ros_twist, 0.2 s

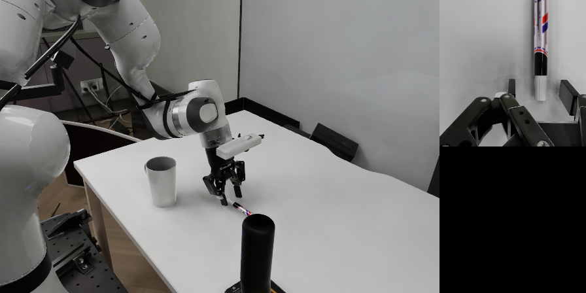R 553 94 17, 2 -35 -94, -100 -4 -1, 49. Camera -14 -527 630, 57 68 -47, 77 -64 0

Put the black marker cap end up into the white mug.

twist: {linear: {x: 0.001, y: 0.000, z: 0.002}, angular: {x: 0.00, y: 0.00, z: 0.00}}
gripper: {position: 0.050}
